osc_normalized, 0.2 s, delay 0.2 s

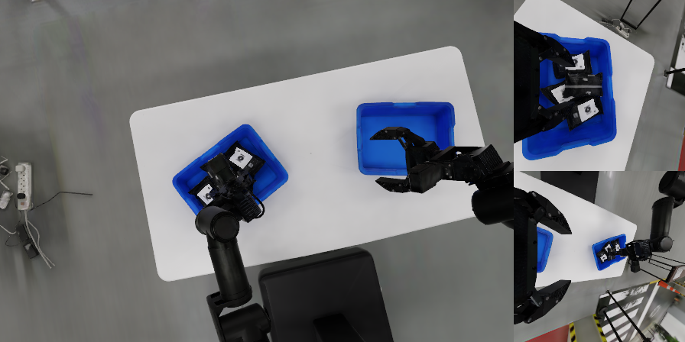R 495 -83 350, 26 60 -76, 94 2 34, 103. L 524 293 99, 28 20 -94, 37 -92 -8, 85. Camera 459 209 1233, 7 -1 -100, -21 -98 0

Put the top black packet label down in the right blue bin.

[0.000, 0.000, 0.000, 0.000, 0.000, 0.000, -1.00, 0.018, 0.033, -0.088, -0.001, 0.002, -0.001, -0.62]
